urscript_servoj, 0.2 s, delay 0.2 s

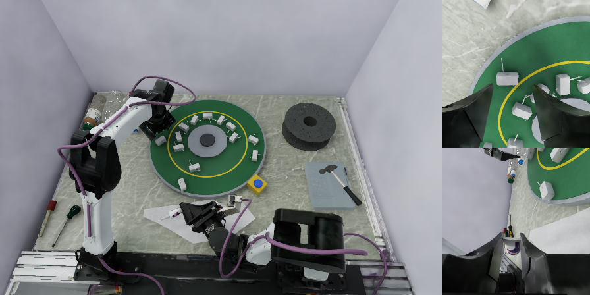R joints 80 102 25 69 48 75, 169 71 115, 85 53 -9, 12 -35 -93, 26. L joints -17 124 107 -56 -25 -60, 468 211 88, 38 32 -87, 72 -69 6, 63. Camera -104 -44 867, 54 2 -84, 3 -100 0
servoj([1.4039, 1.7833, 0.4378, 1.2041, 0.8377, 1.3138]) # right
rq_move(180) # right
servoj([-0.2899, 2.1705, 1.8648, -0.9691, -0.4289, -1.0491]) # left
rq_move(73) # left

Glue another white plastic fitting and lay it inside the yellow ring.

rq_move(196) # right
servoj([-0.2733, 2.2304, 1.8763, -0.9656, -0.4072, -0.9678]) # left
rq_move(70) # left
